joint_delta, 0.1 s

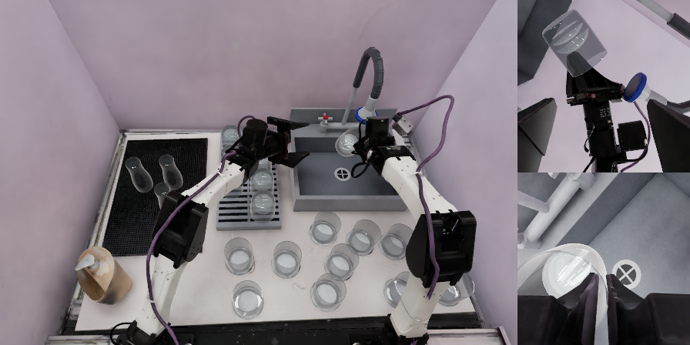R joints 5 112 94 -22 22 47, 542 -297 177, 75 -31 -59, -60 -68 -41, 6. L joints -29 134 111 6 24 -110, 534 -99 223, 58 -77 -26, 50 8 86, 85. Camera -85 46 934, 57 -1 -82, 0 -100 1

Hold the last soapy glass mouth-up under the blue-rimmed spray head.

R498493501503492498494 L507501516514519495501
